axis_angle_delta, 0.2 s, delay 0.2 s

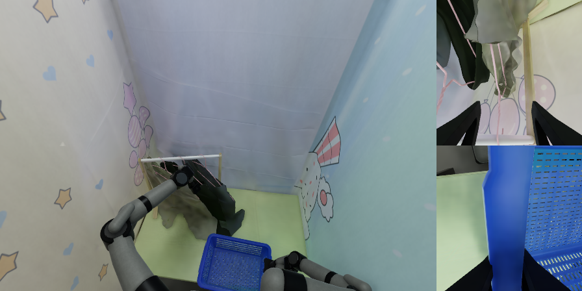R 243 -230 109, 3 25 -97, 14 96 25, 18. L 563 234 422, 34 46 -82, -81 59 0, 49. Camera -75 -13 1319, 70 5 -71, 6 -100 -1

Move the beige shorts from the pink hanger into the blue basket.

right position: 1.6 7.0 0.3; rotation: 0.07 -0.20 0.98 3.4; gripper: 0.0
left position: 0.8 0.0 -0.6; rotation: 0.12 0.17 0.98 2.3; gripper: 4.4
